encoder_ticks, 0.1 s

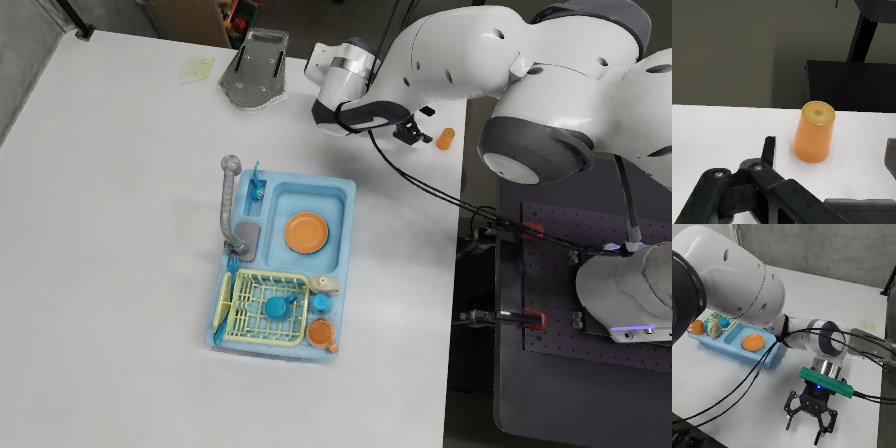R joints -20 76 -19 -63 -11 83 -30, 355 -367 68, -88 3 -47, 2 100 4, 80. Camera 513 174 829, 5 -31 -95, -99 -15 0
1823,2913,1829,1330,1927,2988,1712,80

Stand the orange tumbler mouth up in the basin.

1824,2943,1829,1373,1918,2974,1732,80
